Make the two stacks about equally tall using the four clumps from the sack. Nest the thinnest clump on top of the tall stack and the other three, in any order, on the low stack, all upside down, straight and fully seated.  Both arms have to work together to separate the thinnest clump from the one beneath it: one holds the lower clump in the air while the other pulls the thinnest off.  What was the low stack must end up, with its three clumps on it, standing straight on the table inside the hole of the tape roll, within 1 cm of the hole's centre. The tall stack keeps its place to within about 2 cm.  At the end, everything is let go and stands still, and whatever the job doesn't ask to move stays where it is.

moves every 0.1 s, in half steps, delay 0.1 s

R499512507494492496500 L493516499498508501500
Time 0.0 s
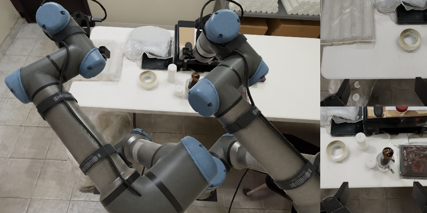C558 R541640393502586550600502493087 L439646400502589546600500496088

R496526515491486493500 L488530497495514504500
R493552534479470487500 L473564494490530507493
R489570544472460482500 L466586491485538511493
R487590556462448477492 L451616487482554514486
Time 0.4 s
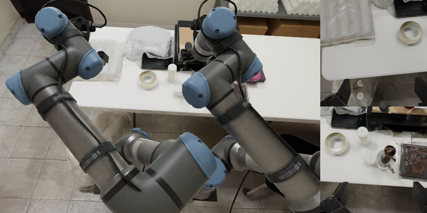C558 R540647396501590543600496505087 L436653399505591542599502484084

R484594559461446476492 L446628482479562518492
R486598563458444475489 L441636475477568517485
R486600563460444474500 L444634472477568517492
R488600562458442475494 L442634467480556515493
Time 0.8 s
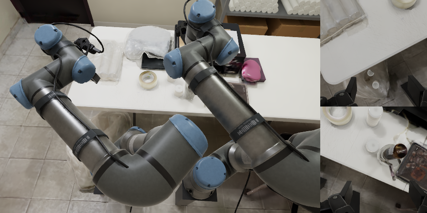C558 R537664407505598520590487541078 L426676396509596527584508446068

R487598560458442475500 L443634464485546511500
R487598560458442475494 L442632458487538510500
R488598562458444475500 L442632453487538510500
R494600555458444475493 L445630448487538510500
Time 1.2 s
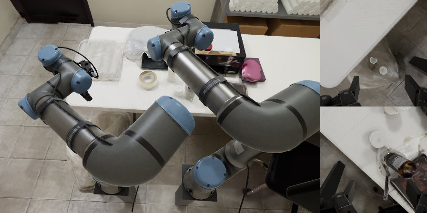C558 R535682418518598498566489574071 L416700389507599515563507423065

R497602547458444475500 L445630443486538508500
R503610531473462483500 L453634448488536507500
R505614522488482492500 L458638453489532509500
R510592509 L467642460491530508500
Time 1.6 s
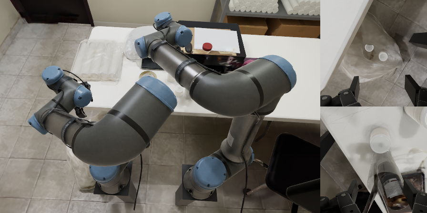C558 R534701426534593485541500591066 L406725379503600506543504410065

R510568502 L469642463490528507500
R506532499 L476646469493518503500
R504514498 L477646473496508502500
L483648477
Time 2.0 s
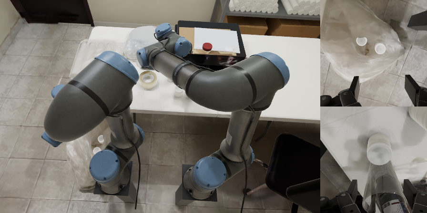C558 R535712427534593485540500592066 L400751373500600500529500404065

L486648478
L489650481
L490648482
L492650486
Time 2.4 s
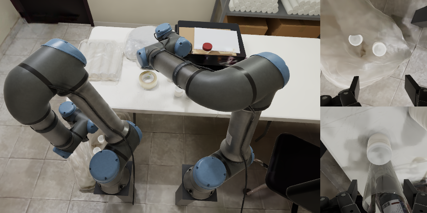C558 R536712427534593485540500592066 L397778369499600500529500404065

L491650489
L493640490
L495628489
L497594493
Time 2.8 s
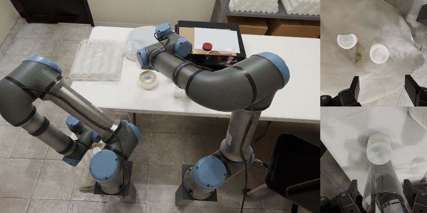C558 R536712427534593485540500592066 L396805367499600500529500404065

L498568495
L499530498
L499514498
hold
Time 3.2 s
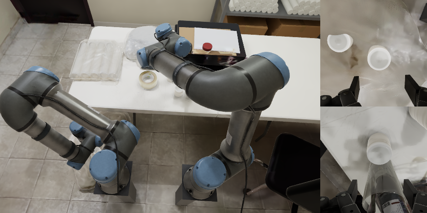C558 R536712427534593485540500592066 L395816367500600500529500404065

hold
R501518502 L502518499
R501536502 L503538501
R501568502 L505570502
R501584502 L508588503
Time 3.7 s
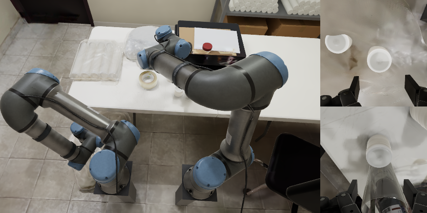C558 R536716427534593485540500592066 L395820367499600500529500404065

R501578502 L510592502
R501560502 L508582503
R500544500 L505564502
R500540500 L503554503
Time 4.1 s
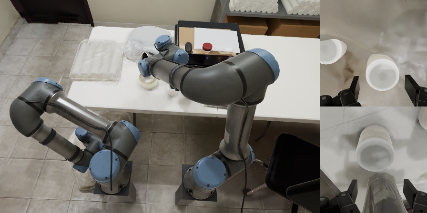C558 R536729427534593485540500592066 L396835367500600500529500404065

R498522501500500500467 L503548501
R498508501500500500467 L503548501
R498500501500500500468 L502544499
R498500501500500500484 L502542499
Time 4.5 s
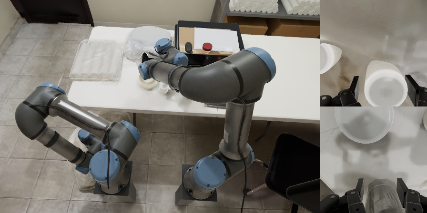C558 R536733427534593485540500592041 L397844367500600500529500404065

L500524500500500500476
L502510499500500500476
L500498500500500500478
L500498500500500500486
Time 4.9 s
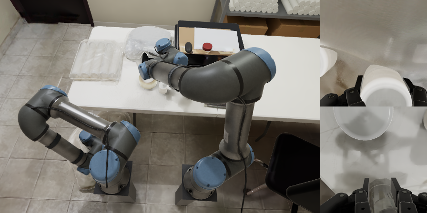C558 R536733427534593485540500592033 L397848367500600500529500404054

L500498500500500500486
L500498500500500500486
R490492502504510505509
R481482502508518508509
R460468504515536515531
R447458508520548520522
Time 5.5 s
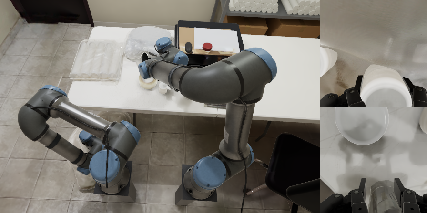C558 R533731427530594485547499588042 L397848367500600500529500404054

R429462513524560525523
R423470518525562526510
R425486522524560525500
R428496520521556523500
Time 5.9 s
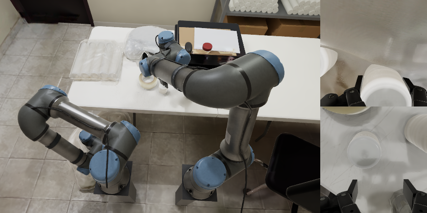C558 R521725430511599492576497565065 L397848367500600500529500404054

R450510515516540517500
R466518508511526510500
R486526504504510505500
R494534501
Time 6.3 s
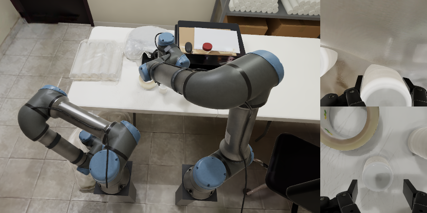C558 R512727433500600500589500545066 L397848367500600500529500404054

R499536498
R501536497
R501522497500500500467
R502510499500500500467
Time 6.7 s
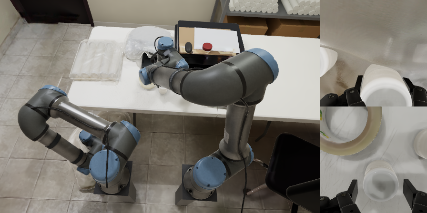C558 R511733433500600500590500545065 L397848367500600500529500404054

R502500499500500500469
R502500499500500500485
R502500499500500500488
R502500499500500500488
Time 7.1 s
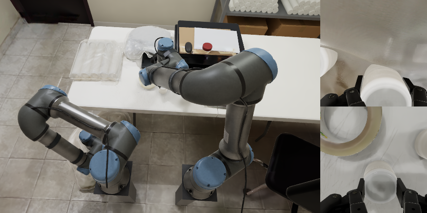C558 R511733433500600500590500545045 L397848367500600500529500404054

R502480499500500500488 L500482500
R502462499 L500464500
R490428507 L500452500
R480410515 L499456503
R450422535 L501444506
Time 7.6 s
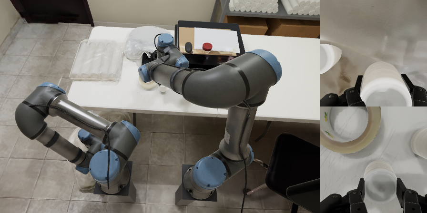C558 R510726434500600500590500544045 L397842367500600500529500404054

R428446549 L500430511
R405480563 L502396514
R404496566 L502376519
R425506553 L505358522
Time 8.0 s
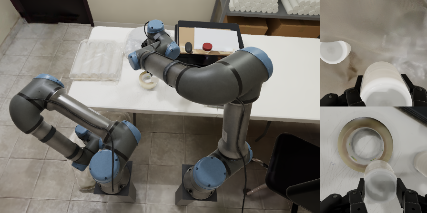C558 R497717443499600500590500544045 L397827369500600500529500404054

R446504537 L510356522
R476502515 L514356522
R490502507 L515356524
L515358524
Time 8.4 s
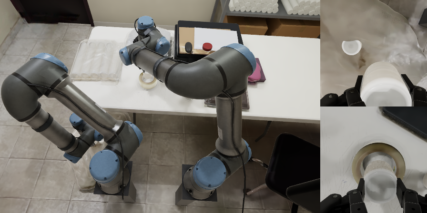C558 R488717449500600500590500545045 L399801373500600500529500404054

L515356524
L516368521
L513376520
L510412513
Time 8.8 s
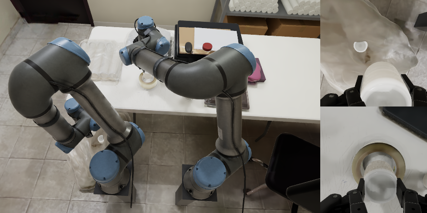C558 R488717449500600500590500545045 L402775377500600500529500404054

L505436511
L502472505
L500486504
hold
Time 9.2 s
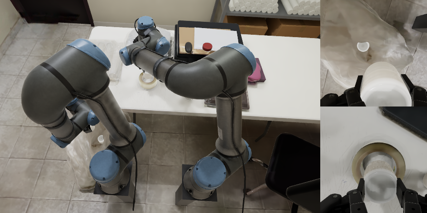C558 R488717449500600500590500545045 L403765378500600500529500404054

hold
R498512501 L497482503
R499526503 L497462503
R499540503 L498422505
R500546500 L500396504
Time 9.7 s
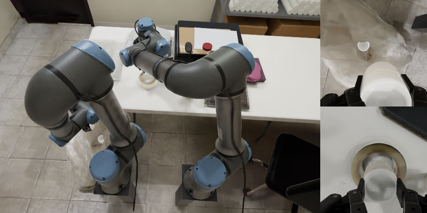C558 R488720449500600500590500545045 L403760379500600500529500404054

R500548500 L500368509
R500548500 L500358509
R500542500 L509358526
R500538500 L518364540
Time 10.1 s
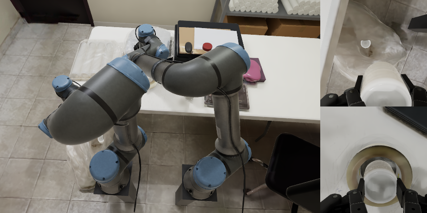C558 R488729450500600500590500545045 L403737380500600500529500404054

R500526500 L532388563
R500518500 L538408571
R500506500 L535442561
L526460543
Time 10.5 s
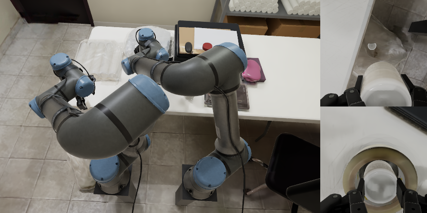C558 R488733449500600500590500545045 L409717391500600500529500404054

L511484519
L504494509
hold
hold
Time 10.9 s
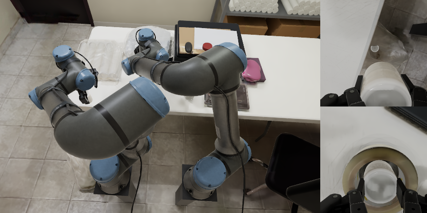C558 R488733449500600500590500545045 L411713395500600500529500404054

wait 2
R500498500500500500514
R500498500500500500514
R500496500500500500514
R500496500500500500506
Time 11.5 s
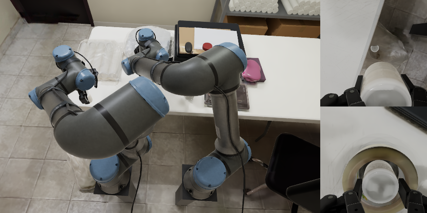C558 R488733449500600500590500545056 L411713395500600500529500404054

R500476500
R500458500
R499422494506500504500 L516500511500498500490
R503402486511500506500 L529502522500496500490
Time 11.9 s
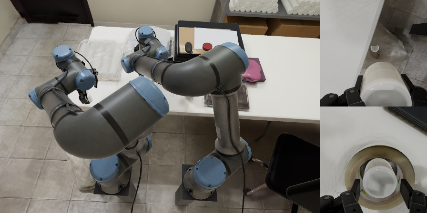C558 R488729449500600500590500545059 L412713395500600500529500404054

R505404472532496519500 L563502544500492500490
R506420463550492530500 L582504558500488500490
R507432451563490540506 L604504574500484500490
R505430447565492539506 L611506580500484500490
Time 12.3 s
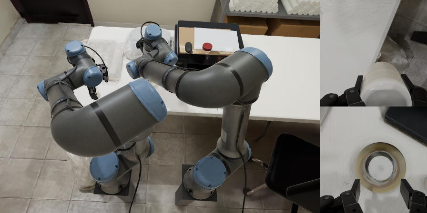C558 R489713444486597522588502547059 L423714403500600500534500406054

R506432445564492537508 L619506583500484500490
R506432445564492537500 L619506583500484500490
R509434446562490538505 L617506584500482500490
R508432444562490538500 L617506584500482500490
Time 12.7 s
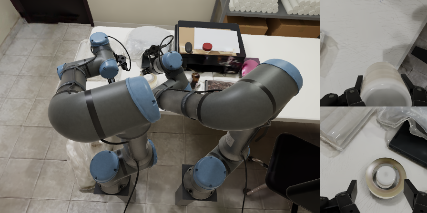C558 R490701435462573557585503553067 L444715419499600500544500410054

R509434446560492537505 L619506583500482500490
R507438447557492536500 L618506581500482500490
R506458458544494526500 L610506576500484500490
R504470470532496519500 L598506569498486501490
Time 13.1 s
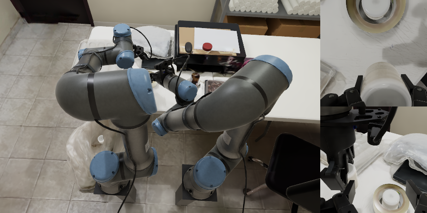C558 R492689425445537575581501558072 L466716434499600500554501416054

R503486486515498509500 L572504549498490501490
R501494493506498504500 L552504534500492500490
L523504514
L509502507
